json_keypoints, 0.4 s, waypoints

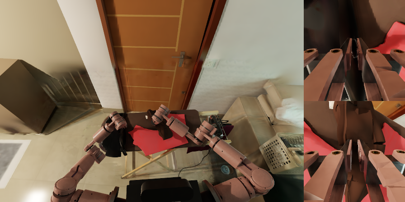R 520 -27 130, 46 -7 -89, 34 -91 25, 10. L 526 254 69, 26 -1 -97, -5 -100 0, 8. Camera -58 46 1129, 62 -4 -78, -7 -100 -1
{"right": {"points": [465.3, -18.8, 236.2, 515.3, -13.8, 126.2, 525.4, -40.7, 133.6]}, "left": {"points": [495.3, 255.2, 185.1, 525.7, 240.0, 69.2, 527.2, 268.4, 69.3]}}

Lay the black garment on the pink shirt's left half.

{"right": {"points": [464.9, -19.0, 248.4, 517.0, -19.1, 139.8, 523.7, -37.3, 144.9]}, "left": {"points": [495.3, 255.2, 185.1, 526.0, 244.2, 69.2, 527.0, 264.2, 69.3]}}
